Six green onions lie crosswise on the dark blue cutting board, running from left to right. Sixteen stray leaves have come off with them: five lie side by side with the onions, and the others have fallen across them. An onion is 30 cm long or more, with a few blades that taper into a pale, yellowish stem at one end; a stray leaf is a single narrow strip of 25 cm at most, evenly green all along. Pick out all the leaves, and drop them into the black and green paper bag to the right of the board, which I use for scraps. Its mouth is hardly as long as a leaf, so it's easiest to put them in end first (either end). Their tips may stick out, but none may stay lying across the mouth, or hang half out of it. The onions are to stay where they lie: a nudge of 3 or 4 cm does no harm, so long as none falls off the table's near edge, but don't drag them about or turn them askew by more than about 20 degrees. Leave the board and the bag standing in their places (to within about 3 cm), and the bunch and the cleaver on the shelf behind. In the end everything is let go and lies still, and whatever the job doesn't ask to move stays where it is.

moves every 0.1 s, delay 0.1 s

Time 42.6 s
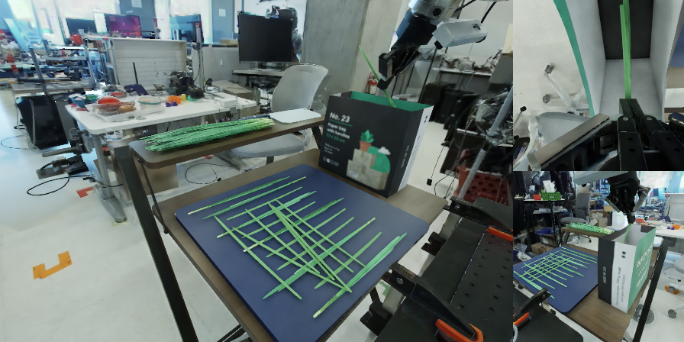C528 R581527422489591540415512449006e614408302

R500502499
hold
hold
hold
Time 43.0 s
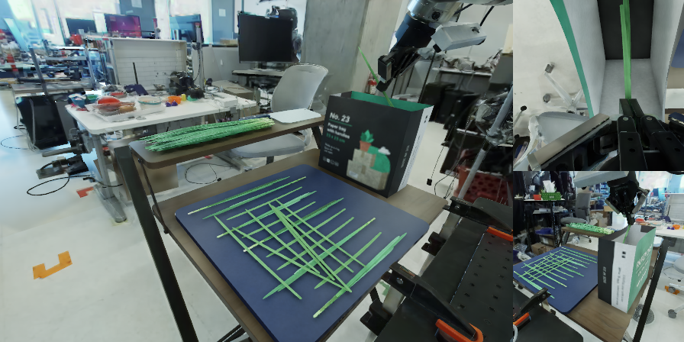C528 R581528422489591541415512449006e613409303

hold
hold
R501499498
R500498498
